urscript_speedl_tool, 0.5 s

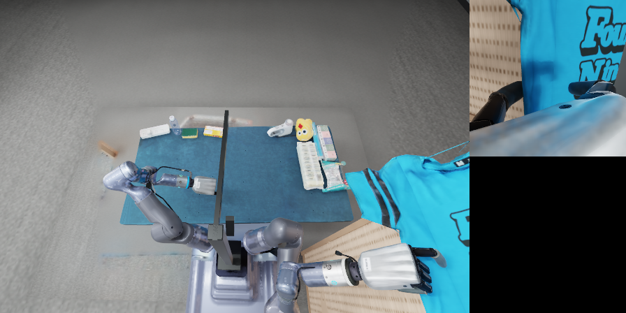R 403 563 35, 95 30 2, 30 -95 6, 53, tips 13 84 135, 4 130 153, -5 80 82, -21 78 76, -36 78 70. L -148 1096 412, 11 99 6, 99 -10 -12, 53, tips -9 84 134, 3 132 153, 12 75 84, 26 81 77, 40 82 66. Camera 1375, -2 87 49, 100 2 0

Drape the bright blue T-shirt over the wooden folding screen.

speedl(in_tool([0.003, -0.004, -0.041, 0.00, 0.00, 0.00]), a=5) # right
rq_move(103) # right
set_thumb([0.000, 0.000, 0.000]) # right
set_index([0.000, 0.000, 0.000]) # right
set_middle([0.000, 0.000, 0.000]) # right
set_ring([0.000, 0.000, 0.000]) # right
set_little([0.000, 0.000, 0.000]) # right
speedl(in_tool([0.000, 0.000, 0.000, 0.00, 0.00, 0.00]), a=5) # left
rq_move(101) # left
set_thumb([0.000, 0.000, 0.000]) # left
set_index([0.000, 0.000, 0.000]) # left
set_middle([0.000, 0.000, 0.000]) # left
set_ring([0.000, 0.000, 0.000]) # left
set_little([0.000, 0.000, 0.000]) # left
